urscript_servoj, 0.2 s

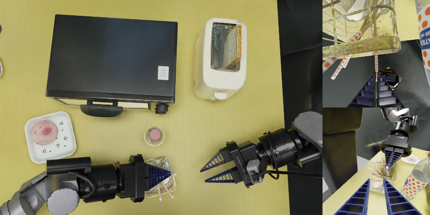R joints -56 -68 89 -76 12 -78 -55, 223 -143 180, -40 89 -21, 89 44 15, 29. L joints -16 50 -49 -116 93 31 -18, 224 -42 144, 7 -89 -46, 99 3 10, 5. Camera 300 3 872, 15 -4 -99, 0 -100 4
servoj([-0.9813, -1.1794, 1.5591, -1.3245, 0.2163, -1.3650, -0.9608]) # right
rq_move(185) # right
servoj([-0.2874, 0.8796, -0.8600, -2.0321, 1.6264, 0.5362, -0.3097]) # left
rq_move(243) # left

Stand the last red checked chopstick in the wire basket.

rq_move(181) # right
servoj([-0.2553, 0.9950, -0.7922, -2.1348, 1.6959, 0.5506, -0.3153]) # left
rq_move(181) # left
